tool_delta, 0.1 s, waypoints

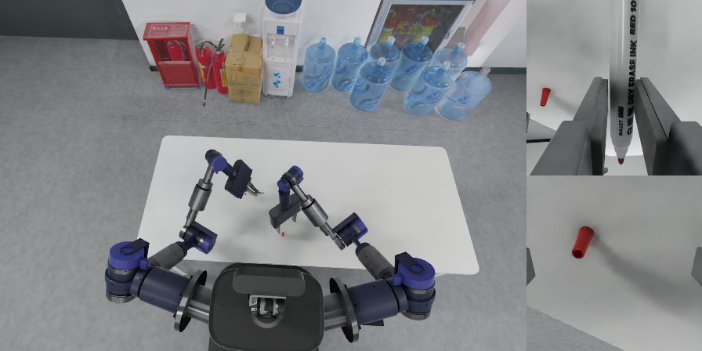R 109 1337 426, 9 97 -21, 79 6 61, 90. L -41 1291 576, 57 81 -18, 31 0 95, 14. Camera 1405, 0 89 46, 100 0 0

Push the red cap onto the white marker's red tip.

R505462501491496493500 L500500500500500500486
